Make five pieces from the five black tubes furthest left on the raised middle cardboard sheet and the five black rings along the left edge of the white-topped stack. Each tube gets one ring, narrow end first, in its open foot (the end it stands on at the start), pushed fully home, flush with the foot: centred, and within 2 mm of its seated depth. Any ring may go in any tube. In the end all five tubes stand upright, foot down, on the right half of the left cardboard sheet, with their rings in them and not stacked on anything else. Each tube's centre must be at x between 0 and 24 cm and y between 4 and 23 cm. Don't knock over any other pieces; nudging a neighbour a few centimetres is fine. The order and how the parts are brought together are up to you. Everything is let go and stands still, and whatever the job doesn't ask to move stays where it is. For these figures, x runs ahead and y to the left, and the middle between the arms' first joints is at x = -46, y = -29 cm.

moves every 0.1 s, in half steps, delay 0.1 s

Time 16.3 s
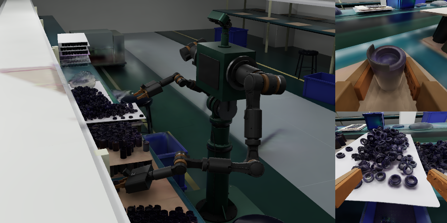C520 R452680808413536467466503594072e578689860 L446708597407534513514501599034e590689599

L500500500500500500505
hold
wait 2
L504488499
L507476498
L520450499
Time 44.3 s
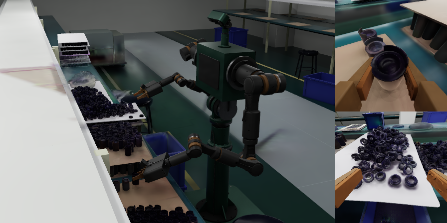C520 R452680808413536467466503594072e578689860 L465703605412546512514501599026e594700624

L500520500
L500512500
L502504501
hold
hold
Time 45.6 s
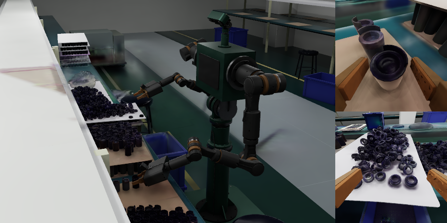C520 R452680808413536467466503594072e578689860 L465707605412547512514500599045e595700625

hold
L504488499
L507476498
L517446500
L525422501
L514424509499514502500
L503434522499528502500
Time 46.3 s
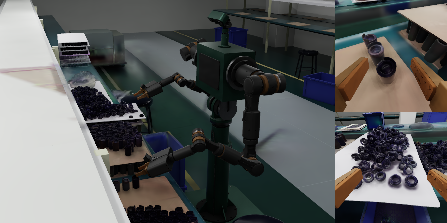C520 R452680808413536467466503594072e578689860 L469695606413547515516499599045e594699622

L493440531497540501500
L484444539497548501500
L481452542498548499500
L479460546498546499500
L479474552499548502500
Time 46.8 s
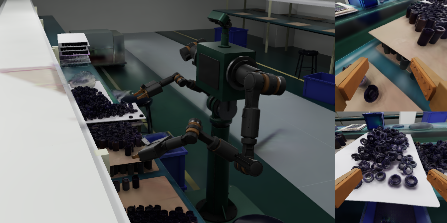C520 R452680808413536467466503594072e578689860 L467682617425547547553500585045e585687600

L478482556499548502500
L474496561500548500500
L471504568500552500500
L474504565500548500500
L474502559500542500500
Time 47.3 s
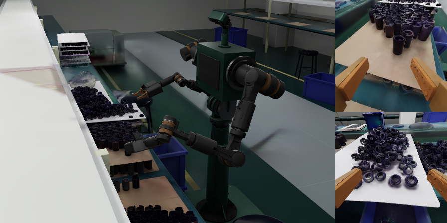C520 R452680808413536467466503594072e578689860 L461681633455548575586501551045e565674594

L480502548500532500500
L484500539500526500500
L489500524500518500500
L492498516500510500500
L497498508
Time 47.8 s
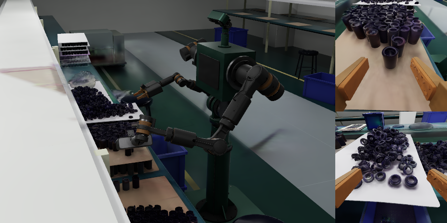C520 R452680808413536467466503594072e578689860 L457683643475548584596500528045e550664597

hold
hold
hold
L497508508
L495518513
L493530525
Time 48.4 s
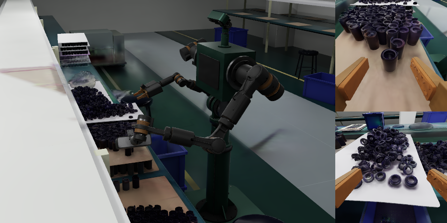C520 R452680808413536467466503594072e578689860 L457683645476548585596501527045e548663598

L492542535
L493538536
L494530530
L494520521
L498514516
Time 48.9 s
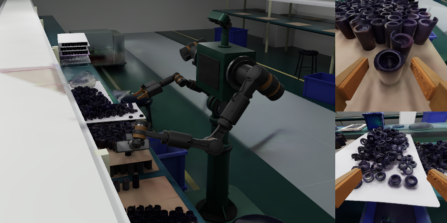C520 R452680808413536467466503594072e578689860 L455691652476547585596501526045e547666603

L499506508500500500460
L499502502500500500460
L500500500500500500463
L500500500500500500473
L500500500500500500474
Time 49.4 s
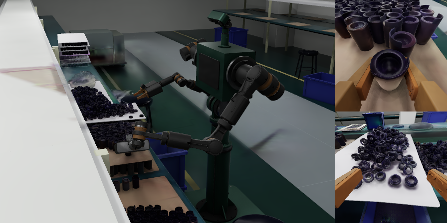C520 R452680808413536467466503594072e578689860 L454693654477547585596500526026e547667604

L500500500500500500474
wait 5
L500486500
L500472500
L500440500
L500412500
L496416518
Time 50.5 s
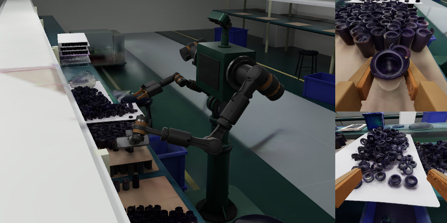C520 R452680808413536467466503594072e578689860 L455685654477548585596500527026e546666604

L495432537499496502490
L494460575497490501490
L492486610496488501490
L494498634496488501490
L493498642496486501490
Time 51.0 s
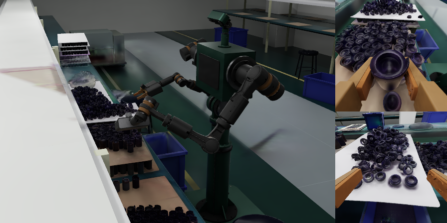C520 R452680808413536467466503594072e578689860 L452672672469550581594501535026e544668610

L494498645496486501490
L494498647496486501490
L494496647496486501490
L494496647496486501490
L494496647496486501490
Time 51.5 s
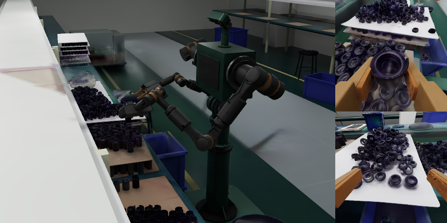C520 R452680808413536467466503594072e578689860 L449671709457553573587503549026e541674632

L494494647496486501490
L494496647496486499490
L494496647496486499490
L495496630496488501490e508480626
L498494616497490501490e515476618
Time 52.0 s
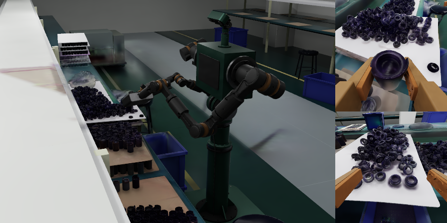C520 R452680808413536467466503594072e578689860 L446671746447557563579506561026e538672660

L498510589500492500490
L497524561500494500490
L498530529
L498526512e521506531
L499514504e518504526
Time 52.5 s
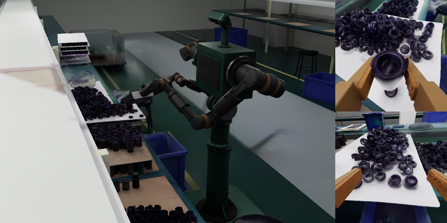C520 R452680808413536467466503594072e578689860 L445675762443557559575507566026e541669677

L503504503
hold
hold
L505508491
L512516485
L512524485
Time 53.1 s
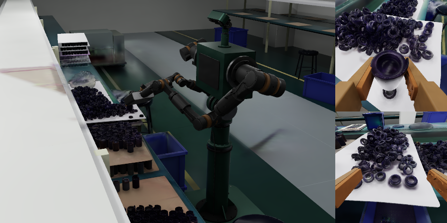C520 R452680808413536467466503594072e578689860 L446677762443556559575507566026e544671680

L509530488e526520511
L505530491e527516520
L503528497
L503524497
L501520496
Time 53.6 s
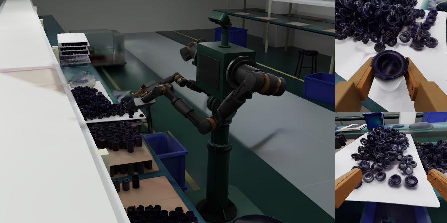C520 R452680808413536467466503594072e578689860 L447683760443557560575506566026e549675681

L501520498e514504514
L501518498e517504519
L503518499
L501516498
L501510498
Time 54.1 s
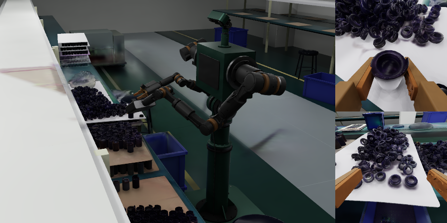C520 R452680808413536467466503594072e578689860 L447687760442556560575507566026e552677682

L501506498
L500492500
L501480503
L499466504
L497456508e491478520
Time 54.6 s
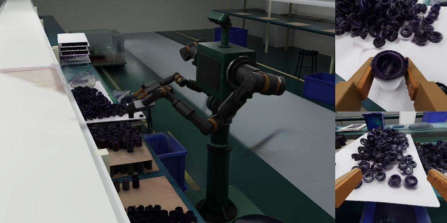C520 R452680808413536467466503594072e578689860 L448686759443557559575507566026e551676683

L491450514e485470524
L489446519
L490458516
L491472512
L496488505
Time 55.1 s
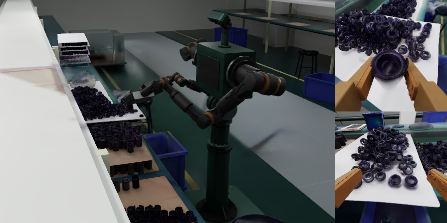C520 R452680808413536467466503594072e578689860 L446675763443557560575507566026e548670687

L500496500
Le495498492
Le492498493
hold
hold
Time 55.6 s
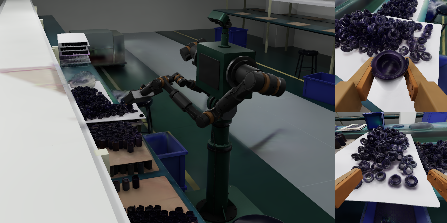C520 R452680808413536467466503594072e578689860 L445674763443557559575507566026e547669687

hold
L504500489
L510498478500498500490
L524496451500492500490
L537496428502488501490
L539502399504486501490
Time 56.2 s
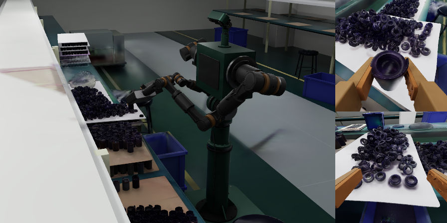C520 R452680808413536467466503594072e578689860 L449672756441556557573507569026e550674684

L539502380504484501490
L532504371502484501490
L523504370501484503490e544542471
L520504367503482503490e544538473
L522504368504482501490
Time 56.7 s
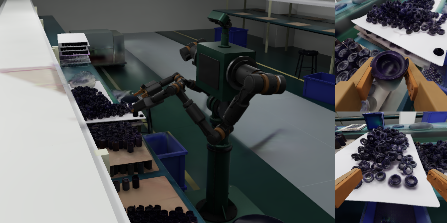C520 R452680808413536467466503594072e578689860 L457672723432554549562506579026e561687675

L523506366502482501490
L520502367504482501490
L520504367504484501490
L520502367503484503490
L520502367501482503490
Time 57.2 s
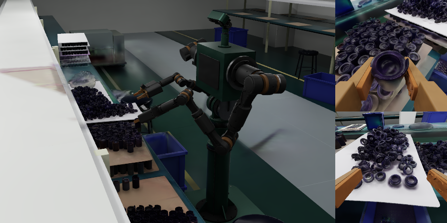C520 R452680808413536467466503594072e578689860 L462673687423551539548504588026e569694663

L520502367501482503490
L521502365503482503490
L521502365504482501490
L521502365502482501490e520508426
L520500363501482503490e524506422
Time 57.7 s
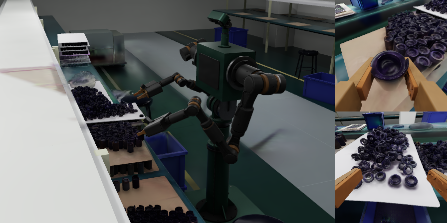C520 R452680808413536467466503594072e578689860 L468674652417549528533502594026e575698650

L522500363501482503490
L522500363501482503490
L520510375501482503490
L518520385502482501490
L512554419502490501490
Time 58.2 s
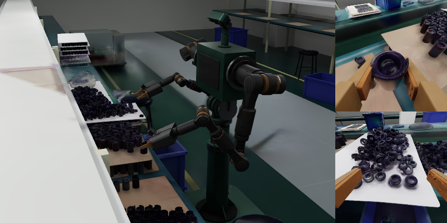C520 R452680808413536467466503594072e578689860 L474675618413546515517501599026e583699634

L509582446
L509600476
L505598491
L502582501
L502562501
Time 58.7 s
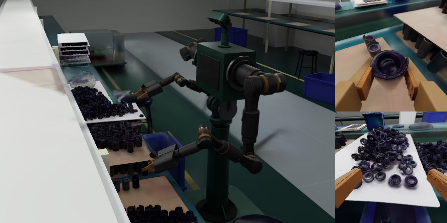C520 R452680808413536467466503594072e578689860 L475696608412546512514501599026e595702633

L502542501e526502499
L502532501e520502497
L502524501
L499518502
L499510502
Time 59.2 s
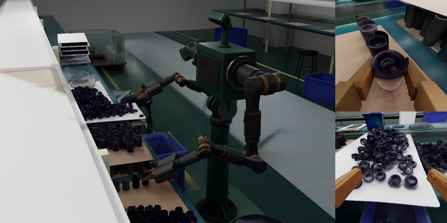C520 R452680808413536467466503594072e578689860 L475706608412546512514501599026e600703635

hold
hold
hold
L498498499500498500520
L498498499500498500520
L500500500500500500516
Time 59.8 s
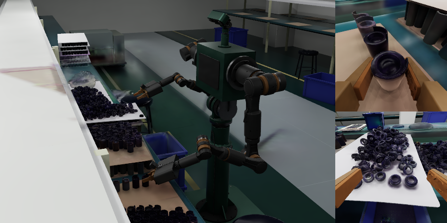C520 R452680808413536467466503594072e578689860 L475707608412546512514501599035e601703635

L500500500500500500505
hold
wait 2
L504488499
L509478499
L518450498
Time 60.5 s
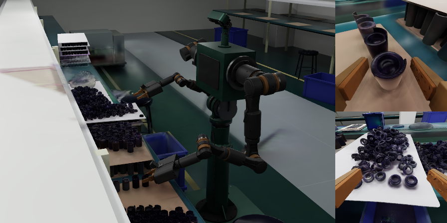C520 R452680808413536467466503594072e578689860 L475705608412546512514500599045e600703635

L524426498
L511410521499506502500
L499404544500514500500
L482412572499520502500
L469424591497524503500
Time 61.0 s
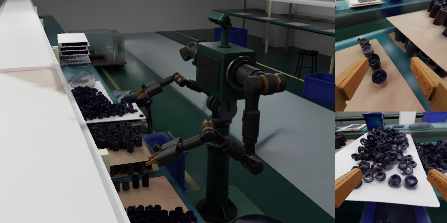C520 R452680808413536467466503594072e578689860 L479686615413547518520500598045e594701631

L462460612499526502500e447490494
L458490621500526500500e461494509
L464508612500524500500
L466510600502520501500
L473510580500516500500
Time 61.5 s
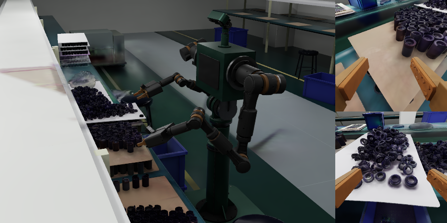C520 R452680808413536467466503594072e578689860 L469680643420547537542500591045e582699631

L479506565500514500500
L487504542500508500500
L490502526
L495502513
L499500504
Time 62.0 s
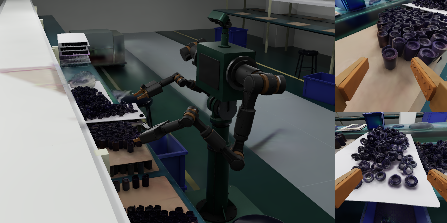C520 R452680808413536467466503594072e578689860 L465681656423547543549500587045e578699636

hold
hold
L492510504
L487518506
L477534511
L467546516
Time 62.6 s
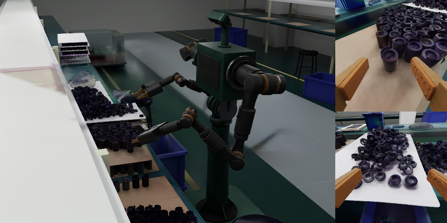C520 R452680808413536467466503594072e578689860 L463684657422546543549501587045e578699637

L469542516
L474532514
L481520510
L487514508
L492508504500502500460
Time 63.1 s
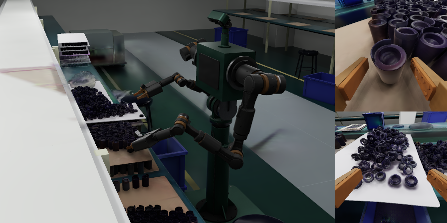C520 R452680808413536467466503594072e578689860 L456693660423547543549500587045e578699639

L497502501500502500460
L500500500500500500463
L500500500500500500473
L500500500500500500474
L500500500500500500474
